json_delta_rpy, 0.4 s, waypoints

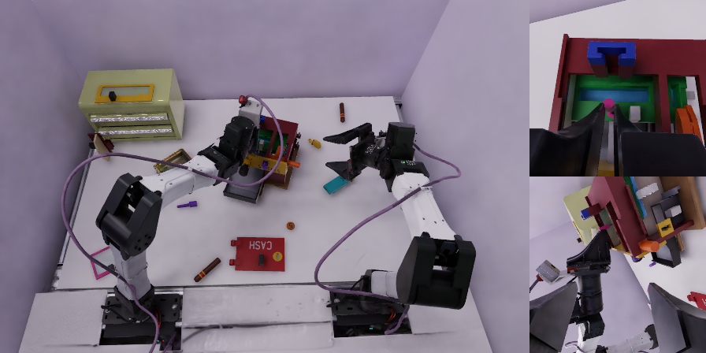R 354 -213 223, 66 57 -49, -48 -18 -86, 75. L 461 2 170, 88 -27 -38, -30 -95 -1, 10. Camera -156 -6 958, 51 -3 -86, -4 -100 1

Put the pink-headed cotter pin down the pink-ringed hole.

{"right": {"position": {"x": -0.4, "y": 0.0, "z": 0.1}, "rotation": {"roll": 0.3, "pitch": 0.2, "yaw": -0.2}}, "left": {"position": {"x": -1.8, "y": -1.7, "z": -2.5}, "rotation": {"roll": -0.3, "pitch": 0.9, "yaw": -0.5}, "grip": 0.00}}
